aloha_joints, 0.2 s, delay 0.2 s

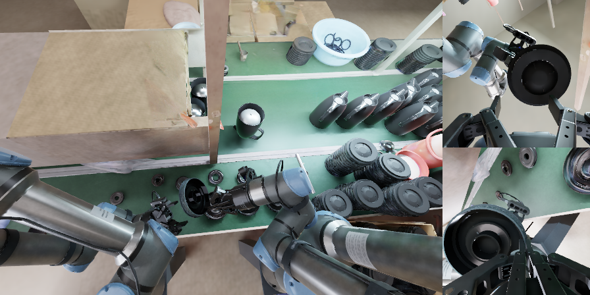R joints -48 -83 -159 11 129 85, 227 1 258, -6 80 -60, -52 -54 -66, 3. L joints -34 -143 -144 -117 61 53, 214 98 247, 6 -80 60, 85 36 39, 71. Camera 162 -2 896, 40 -9 -91, -10 -99 5
[-0.585, -2.498, -2.506, -2.035, 1.061, 0.927, 0.81, -0.846, -1.443, -2.778, 0.188, 2.253, 1.478, 0.04]

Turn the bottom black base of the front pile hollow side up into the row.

[-0.566, -2.411, -2.448, -1.926, 1.099, 0.894, 0.82, -0.847, -1.444, -2.776, 0.188, 2.253, 1.475, 0.00]
